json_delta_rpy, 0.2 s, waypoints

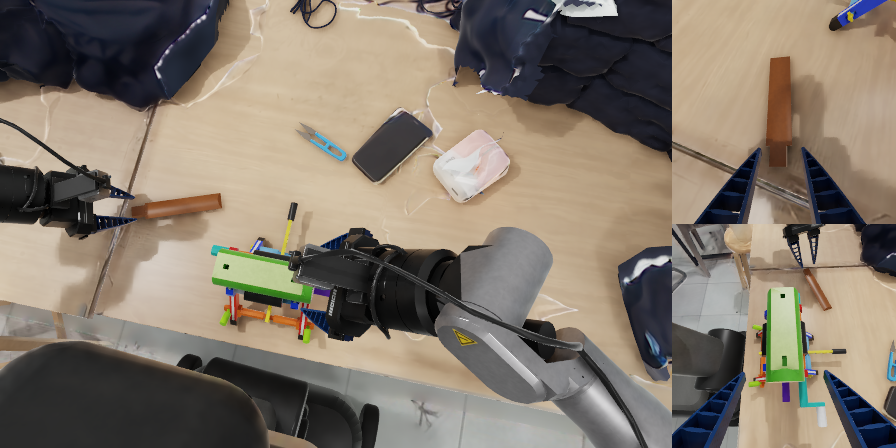R 249 -76 257, -4 64 -77, 100 6 0, 77. L 306 307 57, 27 -59 -76, -90 -43 2, 39. Camera 189 -120 911, 21 6 -98, 26 -97 0

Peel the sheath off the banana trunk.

{"right": {"grip": 0.77}, "left": {"position": {"x": -0.7, "y": 3.6, "z": 52.0}, "rotation": {"roll": 0.6, "pitch": -0.1, "yaw": -0.2}, "grip": 0.40}}
